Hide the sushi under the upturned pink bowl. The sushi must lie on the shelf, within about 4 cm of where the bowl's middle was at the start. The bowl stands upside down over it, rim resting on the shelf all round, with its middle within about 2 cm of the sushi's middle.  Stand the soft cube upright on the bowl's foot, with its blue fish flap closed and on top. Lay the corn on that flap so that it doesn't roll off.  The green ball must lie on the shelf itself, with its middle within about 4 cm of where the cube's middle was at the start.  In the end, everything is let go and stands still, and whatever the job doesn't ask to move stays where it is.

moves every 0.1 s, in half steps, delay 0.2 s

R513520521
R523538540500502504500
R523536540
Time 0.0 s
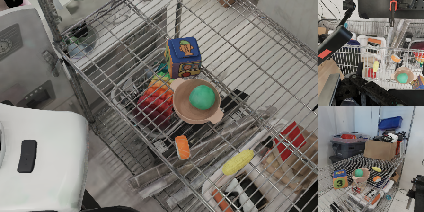C564 R478607269523597503431514571088e357539211

R528546553
R534550564500504504500
R539556574500504504500
R534546564500504504500
R536546566501504506500
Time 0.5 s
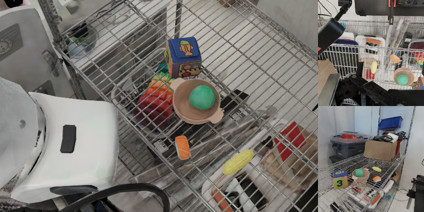C564 R482615275521598503431513571088e364534215

R541546570503506506500
R545548577503506506500
R540540566503504506500
R543544569501504506500
R545546573501506506500
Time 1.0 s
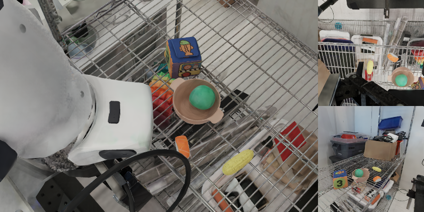C564 R487625285519598502432511572088e377527223

R548552579503506506500
R540542568502506504500
R541546570502506504500
R543548573500506504500
R546554579503506506500
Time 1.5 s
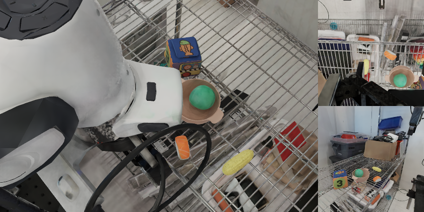C564 R493635295516599501432510573088e391523233

R541544570503504506500
R543548569503504506500
R545550573502506504500
R548556581502506504500
R541546570502506504500
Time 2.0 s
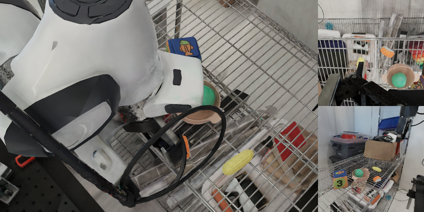C564 R499644305513599501433508574088e404524244

R541550572500506504500
R545552573502506504500
R548556581502506504500
R541546570502506504500
R543550571502506504500
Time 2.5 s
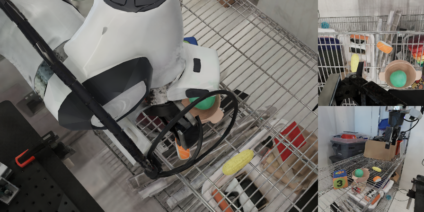C564 R504653315510599500434507575088e415527255

R545552575502506504500
R548556581503506506500
R541546570502506504500
R541550572502506504500
R543552573502506504500
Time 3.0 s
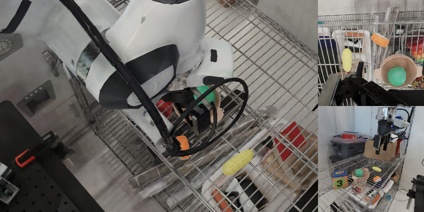C564 R510663325508600500435505575088e426533265

R546556581503506506500
R539546570503506506500
R539550570501506506500
R539554572501506506500
R539554574501506508500
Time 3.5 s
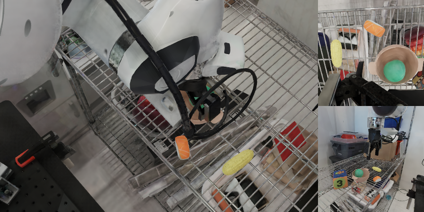C564 R517672335506600500435504576088e435542274

R534546564499506508500
R531542559499506508500
R528534553499506506500
R524528549501506506500
R520524546501506506500
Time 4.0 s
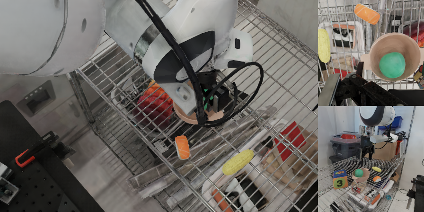C564 R522682345504600500436502577088e443552281

R517518540501504506500
R514514535501504506500
R512510529499504506500
R509510527498504504500
R507508527500504504500
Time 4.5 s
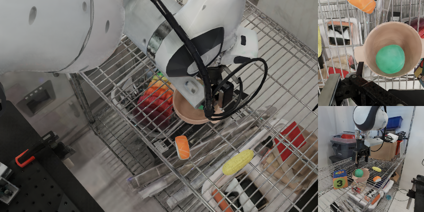C564 R526687350502600500437502577088e447558285

R507508525500504504500
R505506522500504504500
R502502518500506504500
R500498514500506504500
R497496512498504504500
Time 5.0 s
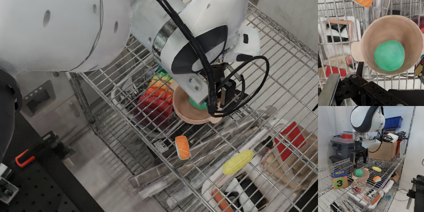C564 R527689353502600500437502577088e448562286

R497494510498504504500
R497494510500504504500
R499494510
R501498506
hold
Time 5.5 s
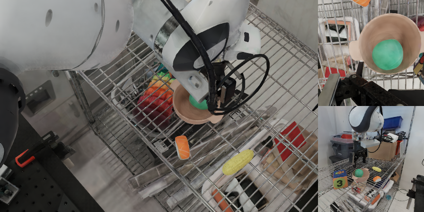C564 R527689354501600500438501578088e448563287

hold
hold
hold
hold
hold
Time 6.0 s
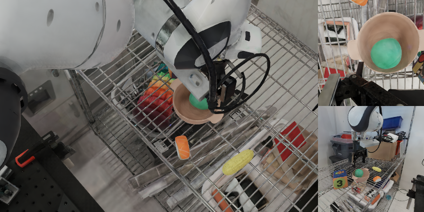C564 R527689354500600500438500579088e448563287

hold
R500522500500500500488
R502546500500500500488
R504568502500500500490
R506580503
R511582507
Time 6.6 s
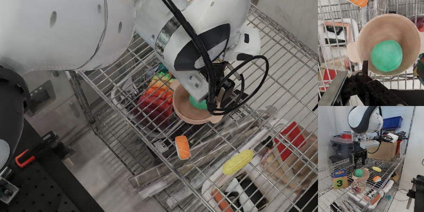C564 R527692354499600499438500579076e449565288

R513578509
R513554510503500496460
R515530510503500496460
R515510510503500496460
R513500510505500495460
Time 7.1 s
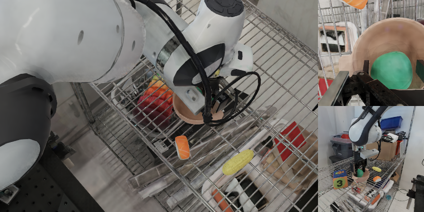C564 R526705353498600498438501579068e452572290

R511500507503500496460
R509502505503500496460
R506502503504500498460
R504504502502500498460
hold
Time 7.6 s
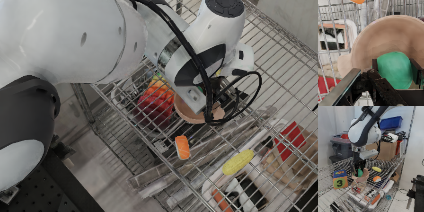C564 R527705354499600499438501579050e452574291

hold
hold
hold
hold
hold
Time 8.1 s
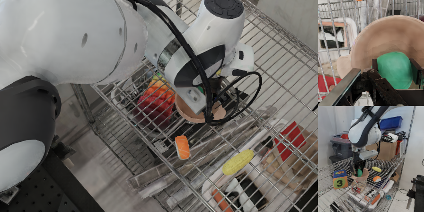C564 R528706355500600499438500579050e452573290

R493476493
R486452488
R475414479
R464380470
R462394470
R462422470
R464456472
R469480476495500505490
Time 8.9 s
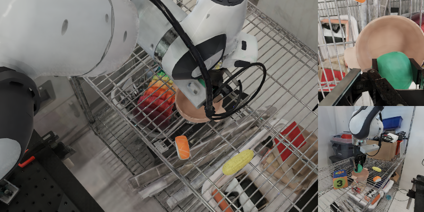C564 R528694354502600502439500579050e450566288

R473488479495500505490
R478486483
R482484488
R487482491
R492486497
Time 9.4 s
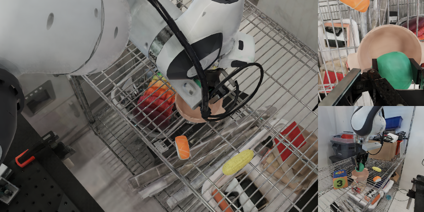C564 R525692352501600500439500579050e448562287

R496494498
hold
R502506502
R504506502
R506504501
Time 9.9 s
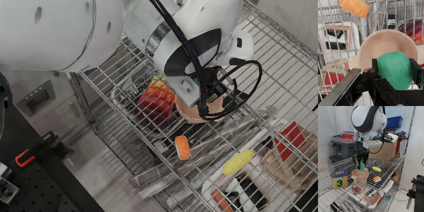C564 R523689351500600500439500579050e447560286

R506504501
R506504501
R506504501
R506504501
R506504501
R492484521
R479464541
R461458561
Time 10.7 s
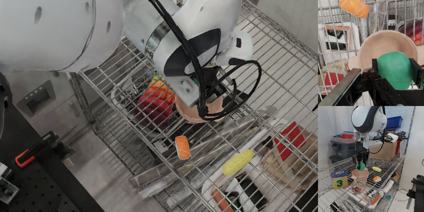C564 R523690351500600499439501579050e446560286

R447456575
R441460578
R456470554
R458472551
R458474553500502502490
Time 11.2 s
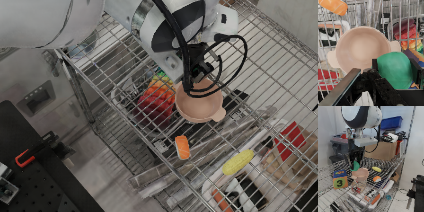C564 R515685363501600499439501579050e443559289

R453470562
R462474551
R458476555
R457480560
R450480570500502502490
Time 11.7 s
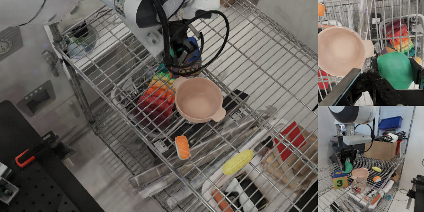C564 R507681373501600500439501579050e439559293

R462486557
R463498561
R461512565
R456522574
R467520560
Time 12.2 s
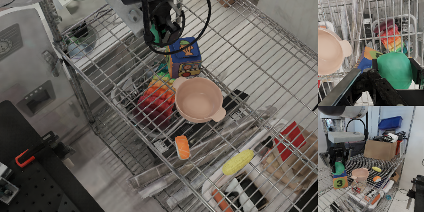C564 R498678383501600500440501580050e435560296

R470536556
R474550553500502502490
R472564556
R478580551
R485586544
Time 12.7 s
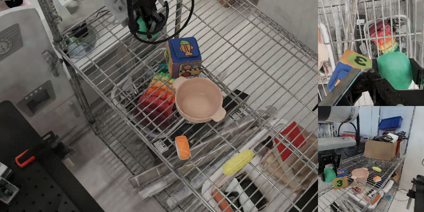C564 R491684393500600499440501580050e434565301

R494582537
R502572534
R506548532
R508538529506502497490
R507530525506500497490
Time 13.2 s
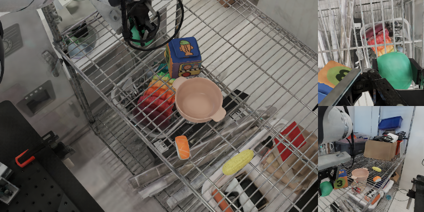C564 R486698396499600497440502580050e434575306

R507528523506500497490
R507528521506500497490
R506526519506500499490
R506526519506500499490
R506524519506500499490
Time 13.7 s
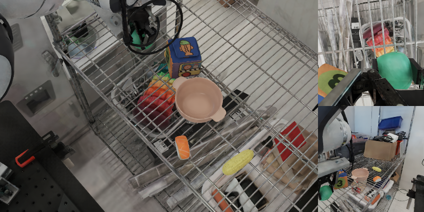C564 R486703397500600497441502580050e435580308

R506524519506500499490
R506518519506500499490
R506512519506500497530
R506508519506500497530
R506506517506500497530
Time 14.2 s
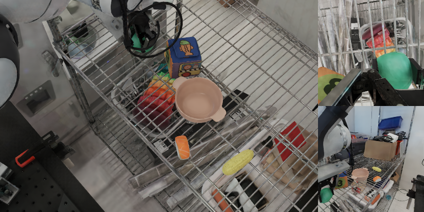C564 R487707397499600497441502580050e435582309

R506504517506500499522
R506504515506500499512
R506506513
R503504510
R501504506
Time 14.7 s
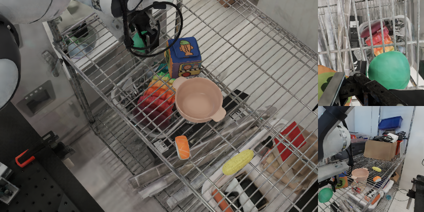C564 R487707399500600498441502580080e435583309

hold
hold
hold
hold
hold
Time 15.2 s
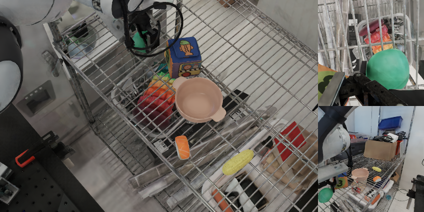C564 R487708400501600499441501580080e435584309

hold
hold
hold
hold
hold
hold
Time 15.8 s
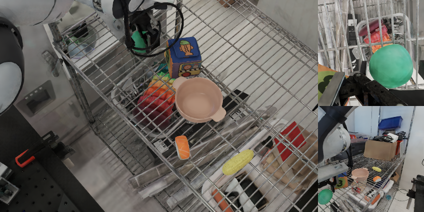C564 R488708400500600500441500581080e436584309

hold
R492484487
R485468474
R488428467500496500500
R493388461500492500500
R509388439500478498491
R518404415498468498491
R516438412496470498493
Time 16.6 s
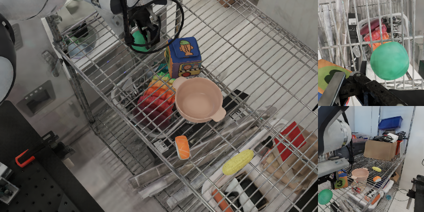C564 R488700399501600501439500579079e435579307

R520464401494464497493
R524478398495458495493
R516486417495464495495
R518484413497462494493
R524480411497458494493
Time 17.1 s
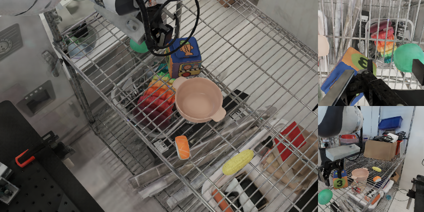C564 R494691387502600500425501566063e437566300

R517480423497464494493
R522476417497462494494
R526476412497458494493
R519478425497466494494
R521478421497466494493
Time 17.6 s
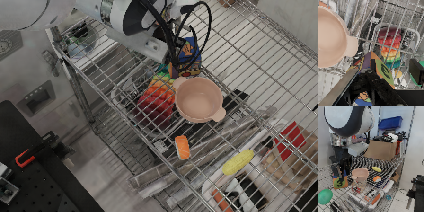C564 R501690375504600500412503548053e439561294

R519480425497464494493
R518480427497464494495
R509482444497474494500
R508482449497478494493
R505482455498480496493
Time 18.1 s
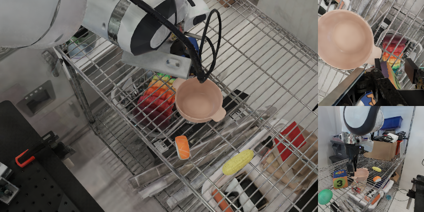C564 R506688364506600500404506529043e441556288

R503484459498480496494
R505484461498482496500
R506486463498484496500
R504486465498486496500
R504486467500486496500
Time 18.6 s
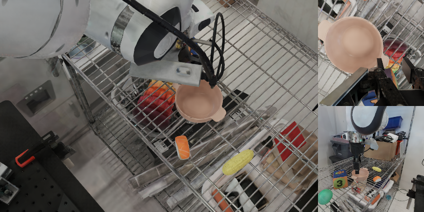C564 R509687359507600499402507519036e442554285

R504486467500486496500
R502486470500488496500
R499486474500492496500
R498488480500494496500
R494488483500494496500
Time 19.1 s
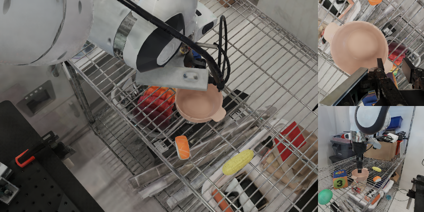C564 R511687355507600499401507513036e443553283

R494488485498496496500
R496488484
R496488486
R499492490
R499496494
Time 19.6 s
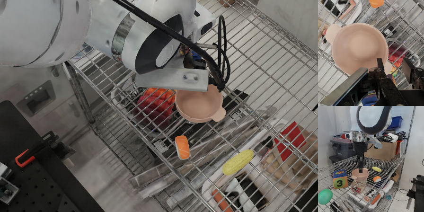C564 R510686354508600499401508511036e442552282

hold
hold
hold
hold
R502502502
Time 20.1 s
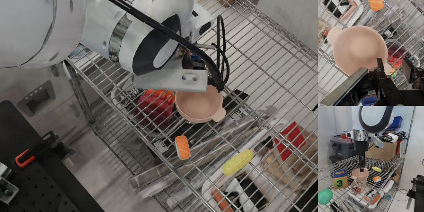C564 R510685353509600499401509510036e441551281

R502502502
R502502502
R502502502
R502502502
R502502502
R509530507500498500500
R516560512
R518570514
R520584514
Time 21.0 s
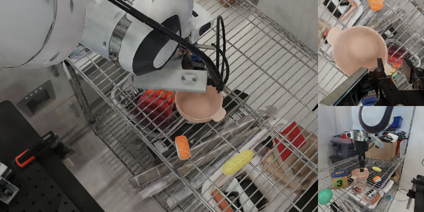C564 R510686353509600499401509510036e442551282

R520582512
R518576512
R518566512
R516544512
R516526512500498498464
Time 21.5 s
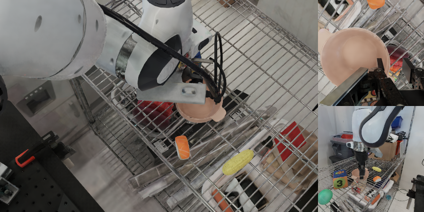C564 R510699353508600499401508510036e446558285

R515512510500498498464
R513506509500498498467
R511504507500498498478
R511506507500498498488
R509506505
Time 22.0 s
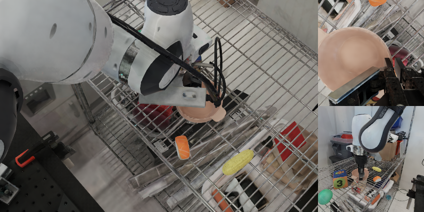C564 R511703354508600500401508510008e447561286

R506506503
R504506502
R500506502
R500506500
R498506500
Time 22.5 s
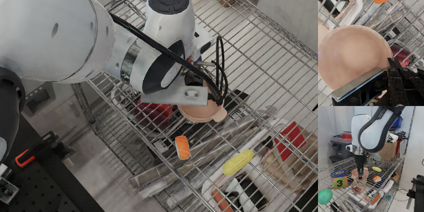C564 R512703355509600500401509510003e448562287

R498506498
R498506498
R498504498
R491480493
R484456486
R484458486
R484458486
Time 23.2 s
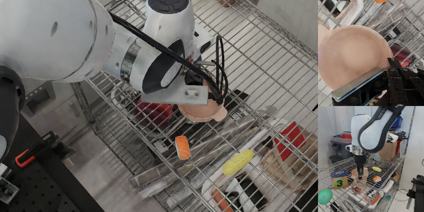C564 R512703355509600500401509509003e447562287

R484460486
R484462486
R484462486
R486466488
R489470489
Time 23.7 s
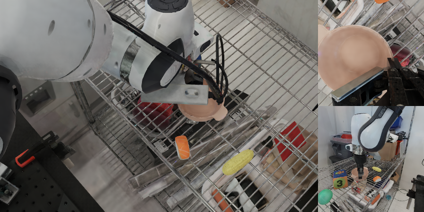C564 R512701354510600500401510509003e447561287

R491480493
R494492497
R498500498
R500506502
R500506504
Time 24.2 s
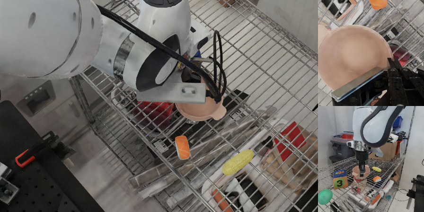C564 R510697353510600499401510508003e445557285

R503506506
R503506506
R503506506
R503506506
R505506505
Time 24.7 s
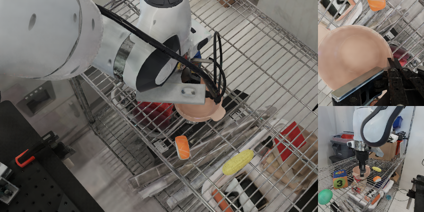C564 R510697352509600499401509509003e445557285

R505506505
R505504505
R505502505
R505502505
R504500503
hold
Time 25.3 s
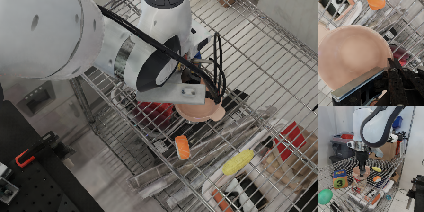C564 R510697353509600499401509509003e445557285

hold
hold
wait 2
R513482476498496500496
R529464452498490500496
R542460431500484500496
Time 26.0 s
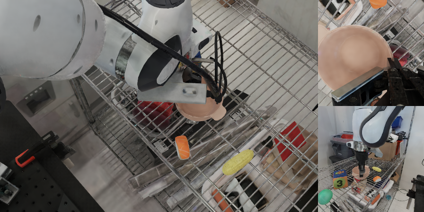C564 R511698353509600500401509509003e446557284

R548460414500482500496
R545466406500482500496
R523474423500486500496
R518476427500484500496
R518476427500482500496
